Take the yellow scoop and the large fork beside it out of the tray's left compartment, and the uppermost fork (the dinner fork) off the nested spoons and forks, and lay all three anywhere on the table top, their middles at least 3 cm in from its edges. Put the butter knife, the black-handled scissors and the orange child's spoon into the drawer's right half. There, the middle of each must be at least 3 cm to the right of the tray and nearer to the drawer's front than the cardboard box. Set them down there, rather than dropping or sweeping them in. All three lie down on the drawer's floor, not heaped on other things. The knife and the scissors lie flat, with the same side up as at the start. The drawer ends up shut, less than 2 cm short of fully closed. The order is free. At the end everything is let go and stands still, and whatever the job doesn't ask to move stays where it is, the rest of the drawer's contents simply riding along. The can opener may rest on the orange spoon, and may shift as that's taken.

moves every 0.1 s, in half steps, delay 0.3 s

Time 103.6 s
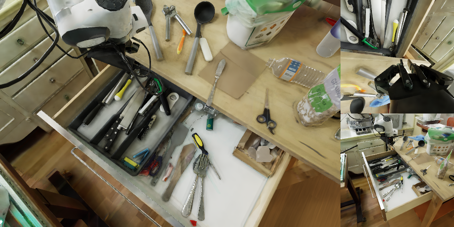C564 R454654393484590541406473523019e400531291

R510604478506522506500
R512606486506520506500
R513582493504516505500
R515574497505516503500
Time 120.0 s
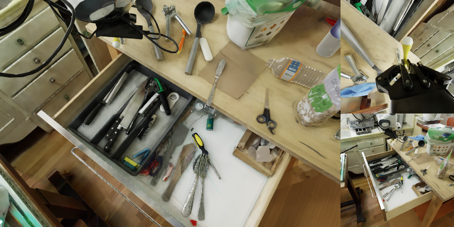C564 R450643410476589539403479487012e407537294

R546514553494494494490
R537522532493498496490
R530524516495500497490
R527522506495502497490
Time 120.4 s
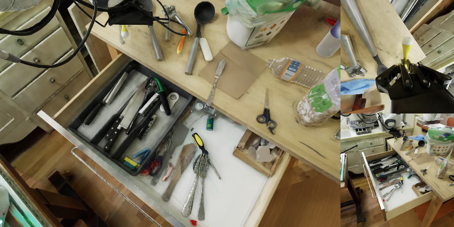C564 R455645422475589537404481480012e412547302

R523518499493502496490
R523508496494502494490
R520504497494502494490
R520502497496502495490
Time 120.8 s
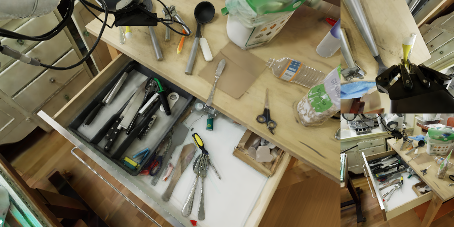C564 R456650426474589537404481479012e414554306

R520502497497502494490
R521504496497502494490
R521506496497502494490
R523502496497502494490
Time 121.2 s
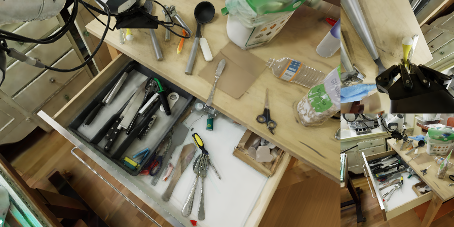C564 R457653426473589536404480479012e415556306

R523498496498502492490
R523498496498502492490
R523498496498502492490
R523498496497502494490
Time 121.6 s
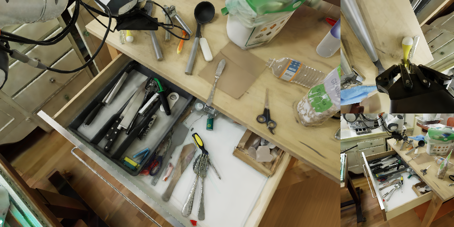C564 R456654426473589536404479479012e415557307

R521498496497502494490
R518498496497500494490
R513496498
R507496499
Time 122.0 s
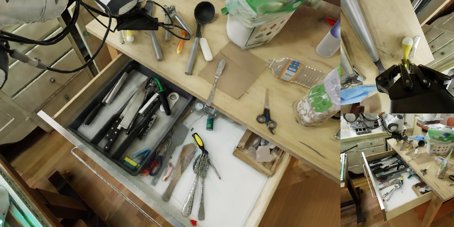C564 R457654426473589536404480479012e415557307

R502496501
hold
R497496501
R497498498
